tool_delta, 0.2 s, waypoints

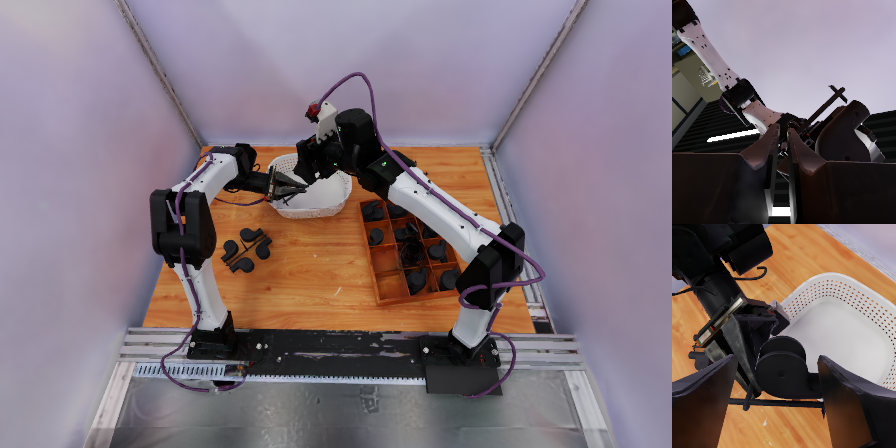R -81 541 495, -76 35 55, 63 13 77, 66. L -100 609 468, 97 21 -9, 17 -41 90, 4. Camera 853, -2 86 51, 100 2 0

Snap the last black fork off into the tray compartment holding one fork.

R502500497498502502501 L500500500500500500496
